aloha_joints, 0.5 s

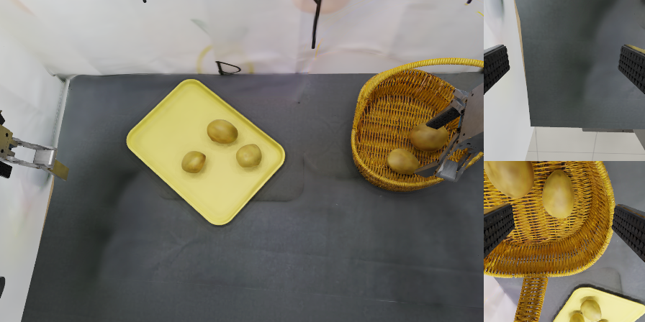R joints 24 96 -66 -74 -20 -37 -45, 505 -240 132, 5 15 -99, -97 26 -1, 82. L joints -122 -79 110 -116 -31 141 -38, 407 410 186, -2 2 -100, 3 -100 -2, 91. Camera 262 -3 768, 30 12 -95, 9 -99 -9
[-2.138, -1.378, 1.914, -2.022, -0.541, 2.468, -0.656, 0.98, 0.415, 1.674, -1.151, -1.294, -0.347, -0.652, -0.785, 0.88]

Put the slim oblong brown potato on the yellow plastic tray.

[-2.138, -1.378, 1.914, -2.022, -0.541, 2.468, -0.656, 0.98, 0.363, 1.682, -1.110, -1.225, -0.422, -0.726, -0.425, 0.90]
